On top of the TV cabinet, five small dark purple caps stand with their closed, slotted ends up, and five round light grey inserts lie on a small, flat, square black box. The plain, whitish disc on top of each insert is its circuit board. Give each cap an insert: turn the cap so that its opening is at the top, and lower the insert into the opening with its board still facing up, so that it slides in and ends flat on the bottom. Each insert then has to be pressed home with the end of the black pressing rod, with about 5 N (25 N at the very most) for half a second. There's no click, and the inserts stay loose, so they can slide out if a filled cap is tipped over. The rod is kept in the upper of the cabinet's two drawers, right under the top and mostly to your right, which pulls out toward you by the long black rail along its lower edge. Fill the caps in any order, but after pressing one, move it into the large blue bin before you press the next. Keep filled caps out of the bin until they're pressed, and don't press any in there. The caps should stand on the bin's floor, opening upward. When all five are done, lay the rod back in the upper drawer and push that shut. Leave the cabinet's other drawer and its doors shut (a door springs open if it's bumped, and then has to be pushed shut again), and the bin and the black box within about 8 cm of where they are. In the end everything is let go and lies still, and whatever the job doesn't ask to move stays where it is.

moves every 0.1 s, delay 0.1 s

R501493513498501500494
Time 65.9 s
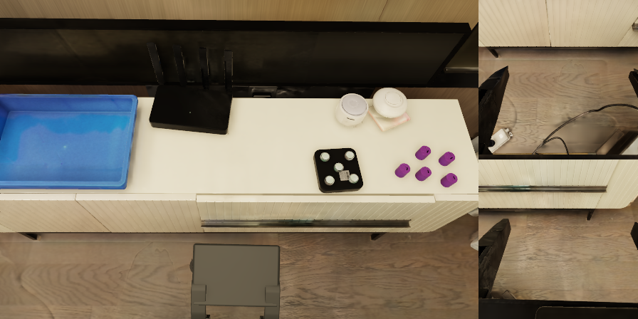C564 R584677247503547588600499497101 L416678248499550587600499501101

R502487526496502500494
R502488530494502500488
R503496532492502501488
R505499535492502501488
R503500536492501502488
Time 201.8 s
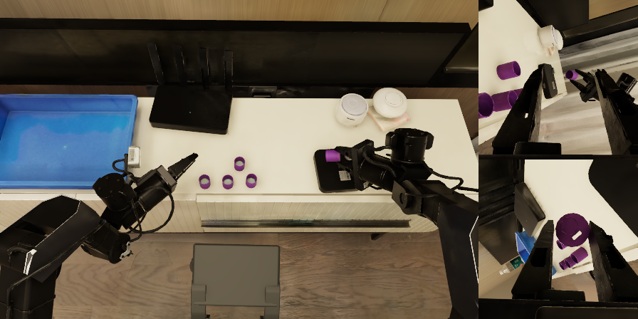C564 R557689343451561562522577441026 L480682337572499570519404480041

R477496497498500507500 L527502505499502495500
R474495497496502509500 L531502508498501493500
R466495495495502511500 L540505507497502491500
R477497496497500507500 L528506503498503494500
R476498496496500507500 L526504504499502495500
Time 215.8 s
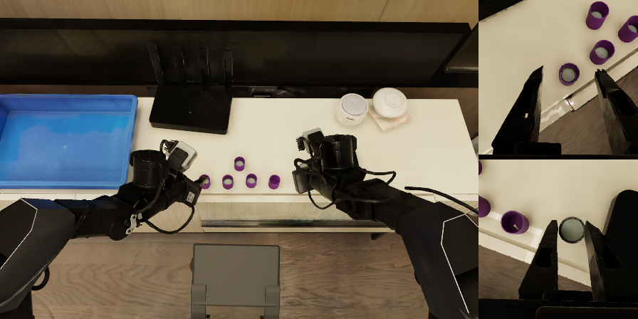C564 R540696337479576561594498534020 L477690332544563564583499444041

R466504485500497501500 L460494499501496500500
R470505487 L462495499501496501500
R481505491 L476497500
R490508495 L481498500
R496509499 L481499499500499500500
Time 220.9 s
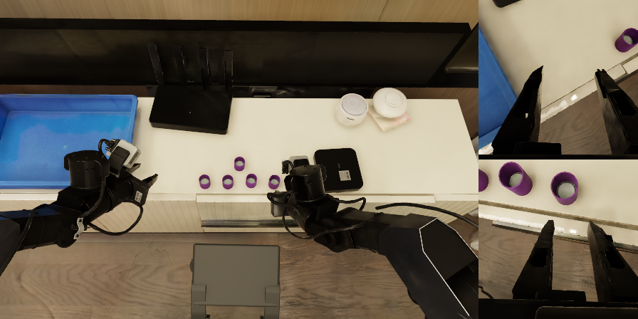C564 R530702322481578560598515512026 L452687330539563567587499450041

R509494476500517511500
R507496478499516511500
R503500482499516511500
R501503485499517511500
R497508489499516511500
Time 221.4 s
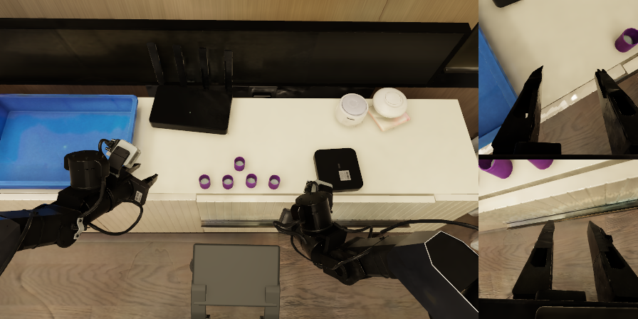C564 R533704311485577562593532481026 L452687330539563567587499450041

R494513491499516511500
R491518495499516510500
R488523495498516510500
R487524497498516510500
R487525496498515510500
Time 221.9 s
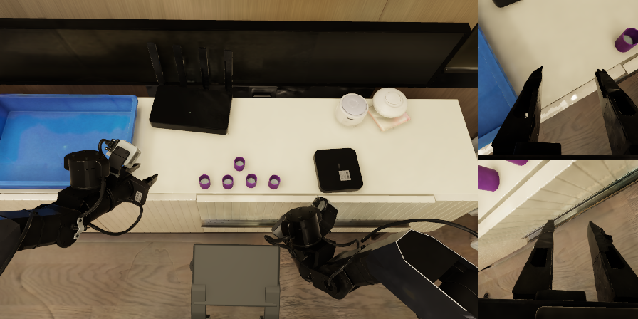C564 R530711308490576564574548454026 L452687330539563567587499450041

R486525497499515510500
R486524497499516511500
R486525497499516511500
R486524498499516510500
R486524498499516510500
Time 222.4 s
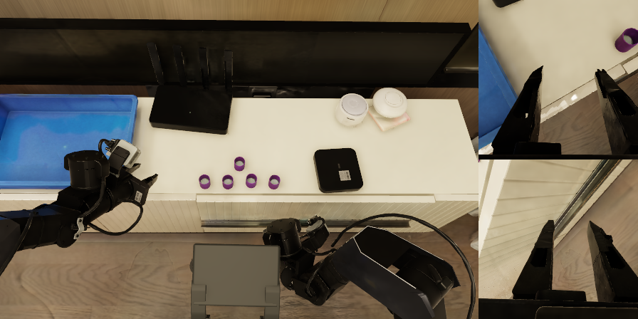C564 R525722306494577564547559434026 L452687330539563567587499450041

R486524498500516511500
R487524498500516511500
R487525497500516510500
R486526500500515510500
R486527502500514510500
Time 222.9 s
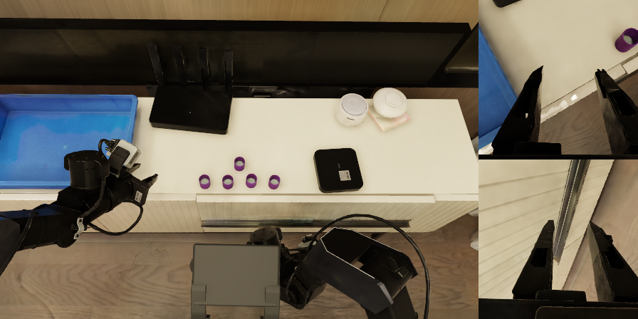C564 R520733306499577564514564424026 L452687330539563567587499450041

R492517502501508505500
R496514507
R497512511
R497511515501501502500
R499510512
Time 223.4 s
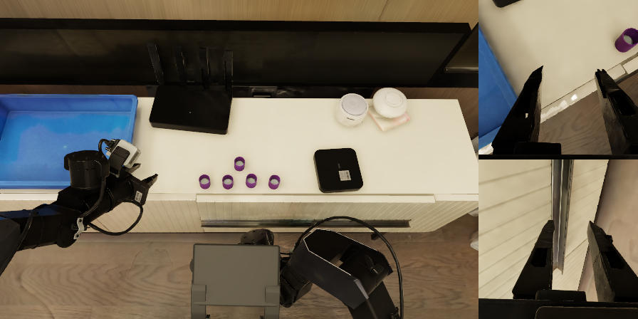C564 R516742308500576564502564424026 L452687330539563567587499450041

R500508510
R499506508
R499505508501501501500
R499505508
R499504508
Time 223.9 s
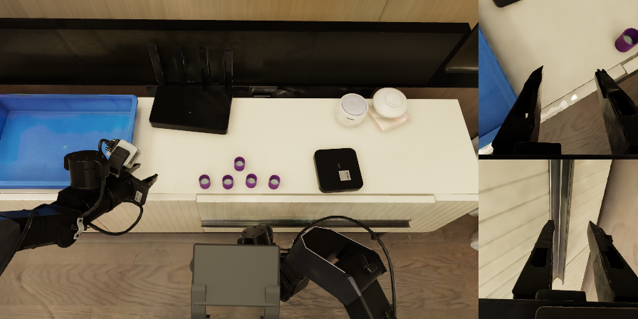C564 R516746311500576564501564424026 L452687330539563567587499450041

R499504508
R499501506
R500499504
R499497503
R499497503
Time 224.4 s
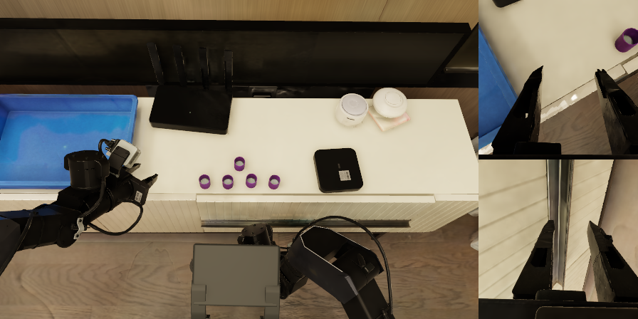C564 R516748312500576564501564424026 L452687330539563567587499450041

R499497503
R499497503
R499497503
R499498503
R499498502
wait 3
R500506504
R500511509
R501515511
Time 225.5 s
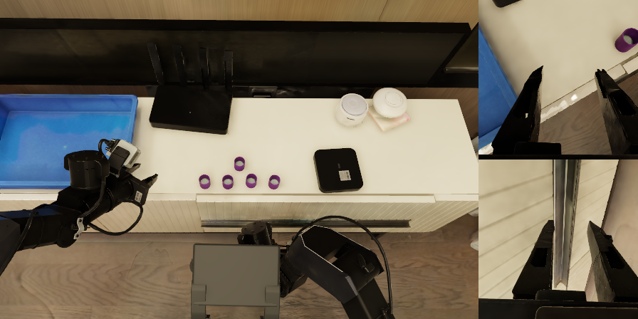C564 R516747315499576566500566424026 L452687330539563567587499450041

R502518509
R502516507
R501514506
R501510502499500499475
R501506499499500499475
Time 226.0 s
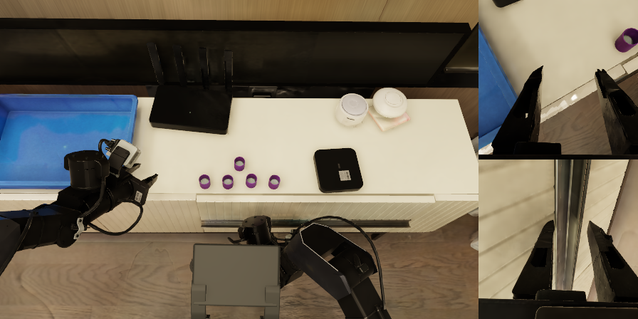C564 R516753319500576565500565424019 L452687330539563567587499450041

R501503499499500500488
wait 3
R500501498
R500502494
R500503493499500500498
R500503492
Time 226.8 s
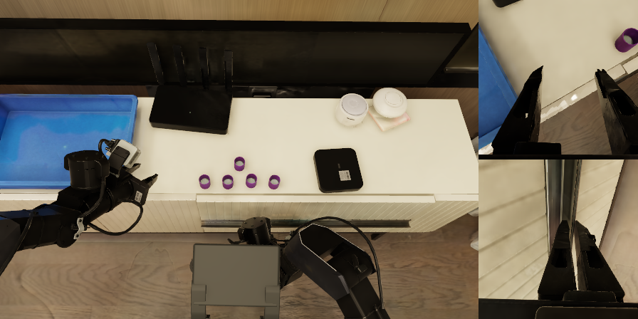C564 R516754318499576565501565424003 L452687330539563567587499450041

R500503490
R500503489
R500504487497499498498
R500505484497499498498
R500505484497499497498
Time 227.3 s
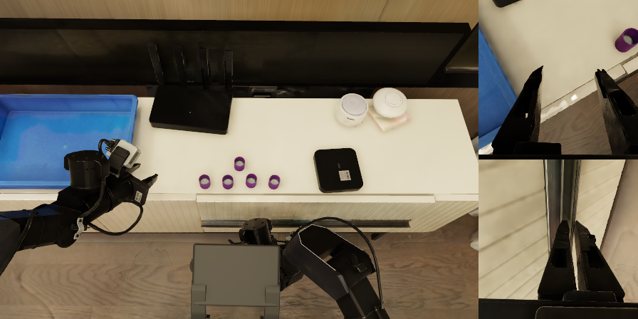C564 R516754318499575566500566425003 L452687330539563567587499450041

R500506484496499497498
R500506484496499497498
R500505484496499497498
R500505484496499497498
R500506484496499497498
R500506484496499497498
R500505484496499497498
R500506478495498497498
R500507471493498497498
R501507463493498496498
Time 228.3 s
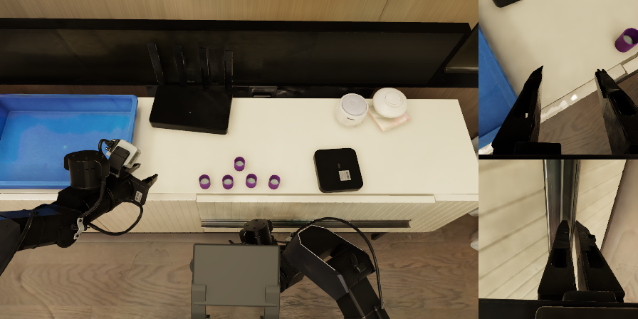C564 R516754318498575566499566425003 L452687330539563567587499450041

R501507456492498496498
R501506455493498496498
R501505457494498497498
R500505457494498497498
R500505457493498497498
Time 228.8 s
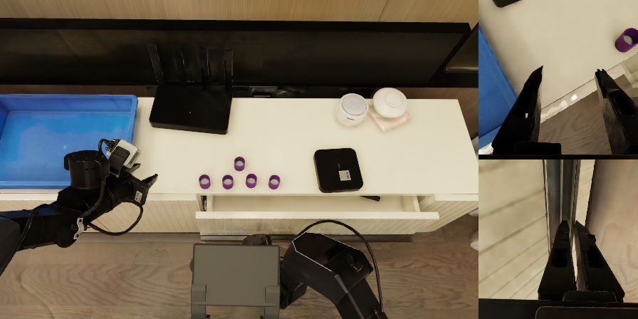C564 R516754307499577564499564423003 L452687330539563567587499450041

R500505456493498497498
R500505456494497497498
R500505455494497497498
R500505455493497497498
R500505455493497497498
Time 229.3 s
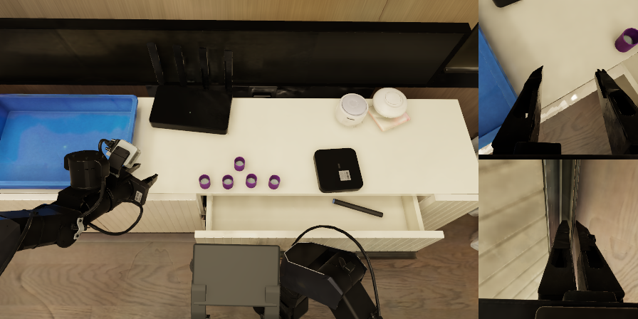C564 R516754295499579561498561421003 L452687330539563567587499450041

R500505454493496497498
R500505454494496497498
R500505453494496497498
R500505453493496497498
R500505453493495497498
